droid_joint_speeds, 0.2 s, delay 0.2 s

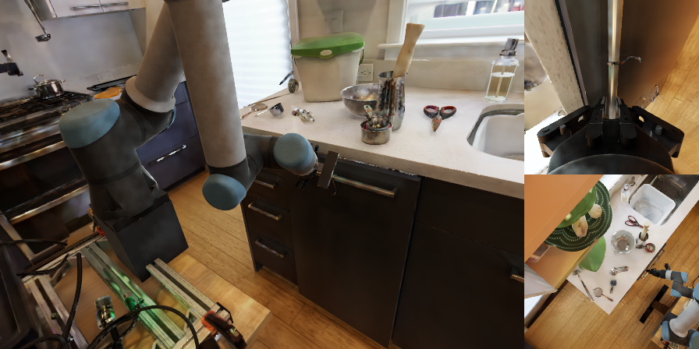R joints -247 -45 137 -178 -39 12, 447 -224 -70, 71 33 -62, -66 0 -75, 20. Camera -165 -643 369, 60 62 -51, 65 -74 -13

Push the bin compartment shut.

[0.04, 0.03, -0.05, 0.00, 0.04, 0.03, 0.76]
